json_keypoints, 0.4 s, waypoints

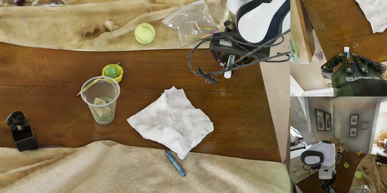R 342 -179 41, 0 0 -100, 100 5 0, 18. Camera 356 564 785, 19 -60 -78, -95 -30 0
{"arm": {"points": [342.6, -178.5, 161.0, 323.2, -179.7, 41.1, 361.5, -177.6, 41.0]}}

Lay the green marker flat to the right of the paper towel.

{"arm": {"points": [327.9, -175.6, 131.3, 317.6, -175.8, 11.3, 337.9, -175.6, 11.3]}}
